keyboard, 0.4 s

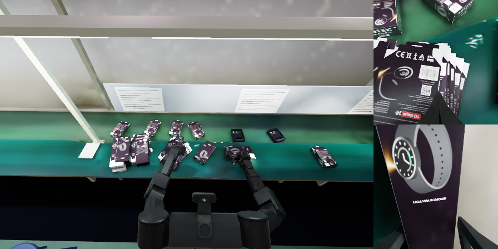R 453 1192 674, 2 34 94, 1 -94 34, 50. L -39 1161 713, 24 75 61, 93 0 -37, 0. Camera 1247, 0 77 64, 100 0 0

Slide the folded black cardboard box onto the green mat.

R> z13
